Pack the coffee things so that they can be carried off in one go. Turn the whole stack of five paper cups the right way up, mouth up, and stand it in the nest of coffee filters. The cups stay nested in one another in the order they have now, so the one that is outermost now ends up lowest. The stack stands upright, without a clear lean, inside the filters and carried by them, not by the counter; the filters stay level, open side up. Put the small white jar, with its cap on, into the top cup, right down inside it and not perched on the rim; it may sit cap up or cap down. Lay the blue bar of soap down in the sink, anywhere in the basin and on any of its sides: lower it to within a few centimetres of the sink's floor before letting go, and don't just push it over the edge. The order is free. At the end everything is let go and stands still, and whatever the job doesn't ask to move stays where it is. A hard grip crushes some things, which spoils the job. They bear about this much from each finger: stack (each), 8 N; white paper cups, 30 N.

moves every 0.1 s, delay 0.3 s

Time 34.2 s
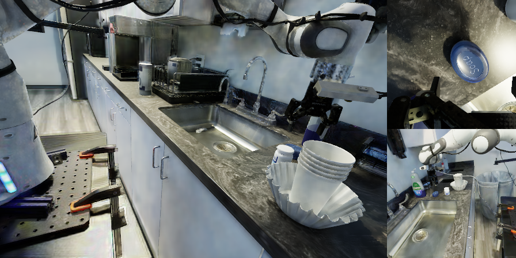C524 R595559390500600507400499509087e478471365

hold
R498500499
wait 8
R500502500
R500506501
R500516501
R501525502
R503531503
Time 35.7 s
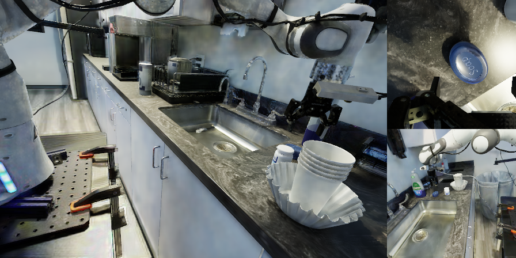C524 R595559390499600507400499509087e478471365

R505534504
R506532504
R507526504
R508522503501499497500
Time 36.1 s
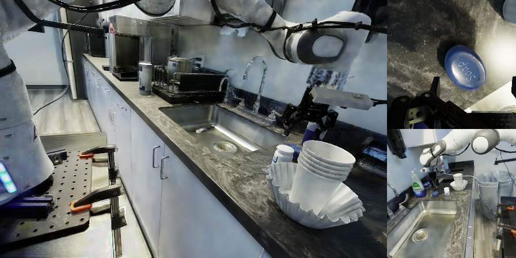C524 R593565390498600507400497509087e478472366

R509518503501499497500
R508516503501499497500
R508516503
R508515503
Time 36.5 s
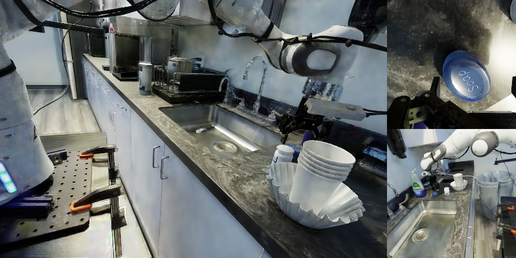C524 R593571390498600506400497510087e479475366

R508515503
R508515503
R508512503
R508510503
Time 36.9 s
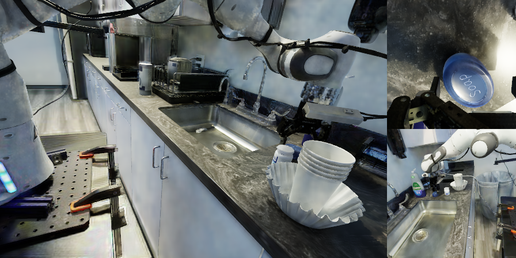C524 R593574390498600506400498510087e479476366

R508508503
R508507503
R508506503
R507506502
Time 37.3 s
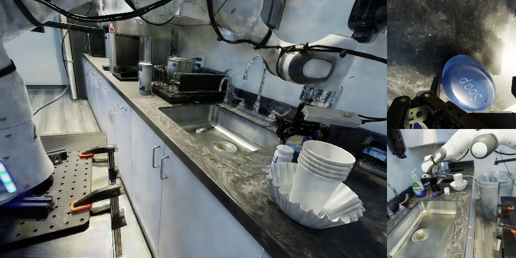C524 R593576390498600506400498510087e480477366

R506504501
R505502501
R504500501
R503499501
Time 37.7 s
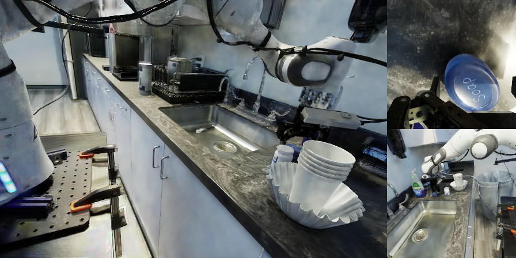C524 R593577391500600506400499509087e480477367

R502499501
hold
hold
hold
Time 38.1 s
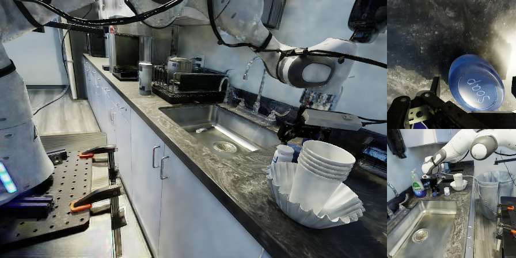C524 R595578391501600507400500509087e480478366

R498500499
R498499499
R498499499
R498499499
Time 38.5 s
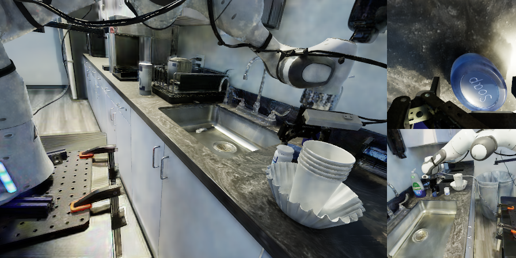C524 R595578391501600507400500509087e480479366

R498499500
R498499500
R498499500
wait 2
R499499500500500500460
R499499500500500500460
R499499500500500500460
R499499500500500500466
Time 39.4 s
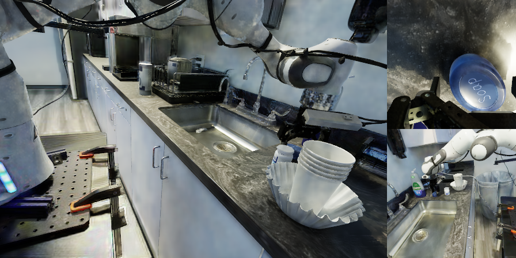C524 R595578391500600507400500509086e480479366

R499499500500500500475
R499499500500500500476
R499499500500500500476
hold
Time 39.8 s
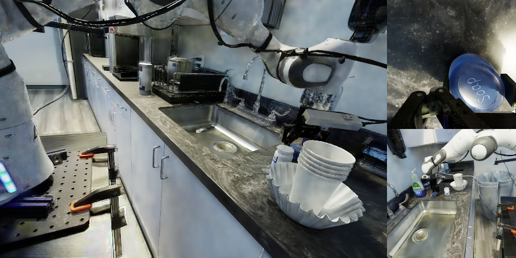C524 R595578391500600507400500509064e480479366

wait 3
R499495500
R499490500
R498481501500502500490
R496473502500504501490
R490472507500509501490
R486475511499515501490
R480484516499521501490
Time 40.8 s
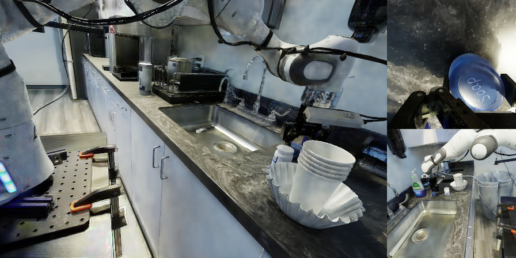C524 R595575391501600508400500509064e480478366

R476493519498525501490
R475499520498528500490
R476502519498529499490
R477502518498530499490
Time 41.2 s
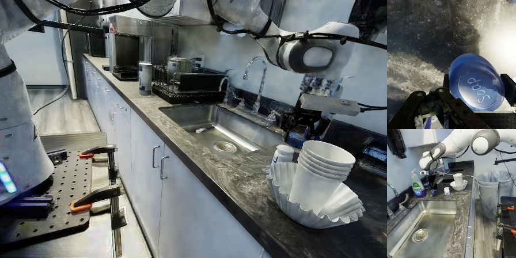C524 R593568395501600509402499518064e478473367

R478500517498530498490
R479499517499531498490
R479499517499531498490
R479499517499530498490
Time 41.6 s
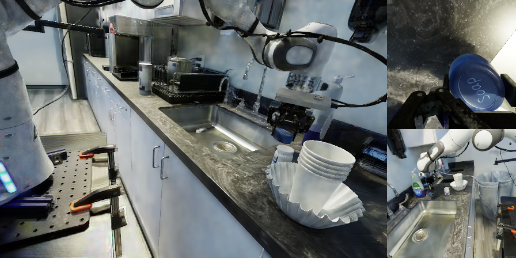C524 R585569403501600507411497546064e473467373

R480499517499530498490
R480499517499530498490
R480499517498530497490
R480502518498529497490
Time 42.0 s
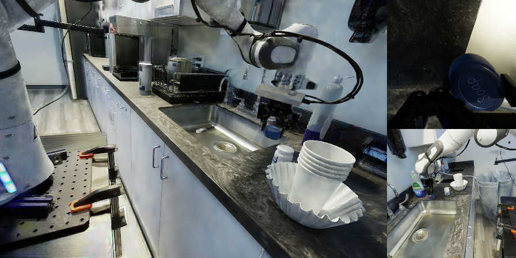C524 R579569411502600506427497569064e468463378

R480505519499528497490
R480515519499522497490
R481524518499517497490
R486523513499512497490
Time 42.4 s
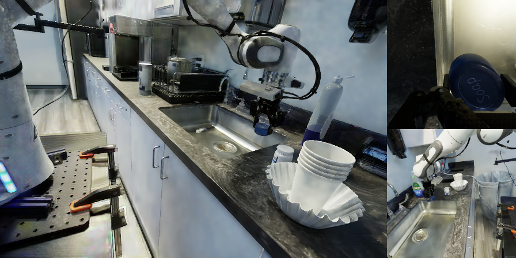C524 R572570418503600504449498586064e463460383

R490530511499509497490
R493536511499506497490
R493543512499504497490
R498534509499504497490
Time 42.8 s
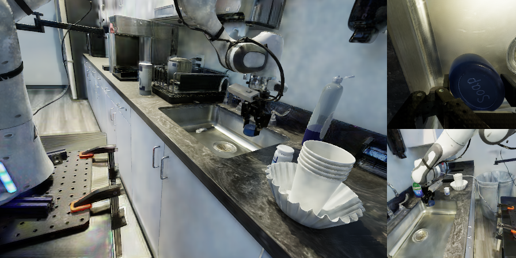C524 R564576424504600504462498592064e460460388

R501536507499503497490
R503539506499503496490
R504545507500503496490
R506536506500503497490
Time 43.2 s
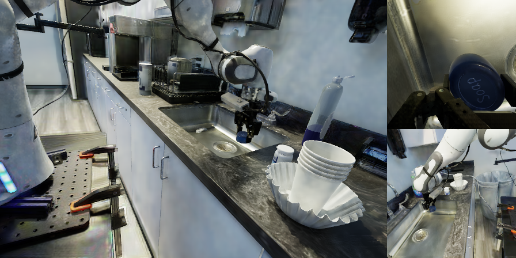C524 R561585427503600503463498593064e459463390

R508536504500503497490
R512533503500503497490
R514532503501503497490
R514531503501502497490
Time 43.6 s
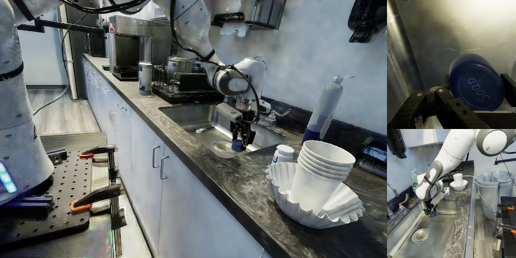C524 R558596428504600503464499593064e460469392

R514524504501502497490
R513521504500502497490
R513518505500502496490
R513516505501502496490
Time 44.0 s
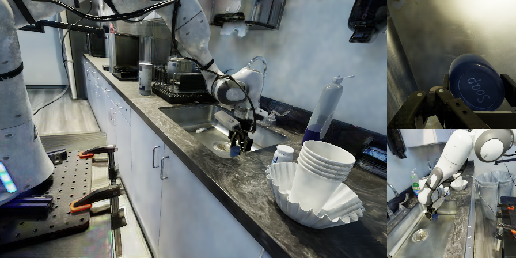C524 R557605428503600502464499593064e462474393

R512516504501502497490
R512516503501503497490
R512515503501503497490
R512514503501502497490
